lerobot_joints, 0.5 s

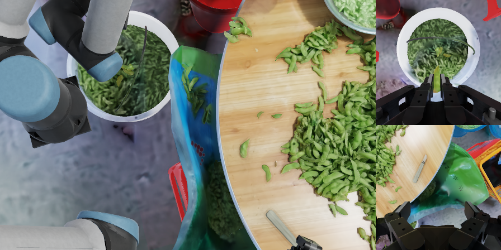R joints -203 -117 115 -89 -90 17, 331 -227 309, 0 -1 -100, -65 -76 0, 85. L joints -153 -36 155 -210 -90 53, 163 466 -171, 1 0 -100, -43 -90 -1, 10. Camera 223 -82 1061, 6 18 -98, 95 -30 0
{"right_j1.pos": -203.3, "right_j2.pos": -116.8, "right_j3.pos": 115.5, "right_j4.pos": -89.0, "right_j5.pos": -90.1, "right_j6.pos": 16.9, "right_grip.pos": 100, "left_j1.pos": -152.6, "left_j2.pos": -36.1, "left_j3.pos": 155.3, "left_j4.pos": -209.5, "left_j5.pos": -89.9, "left_j6.pos": 52.8, "left_grip.pos": 12}

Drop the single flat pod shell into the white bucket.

{"right_j1.pos": -203.3, "right_j2.pos": -116.8, "right_j3.pos": 115.5, "right_j4.pos": -89.0, "right_j5.pos": -90.1, "right_j6.pos": 16.9, "right_grip.pos": 100, "left_j1.pos": -151.9, "left_j2.pos": -34.4, "left_j3.pos": 154.8, "left_j4.pos": -210.3, "left_j5.pos": -89.7, "left_j6.pos": 54.3, "left_grip.pos": 28}
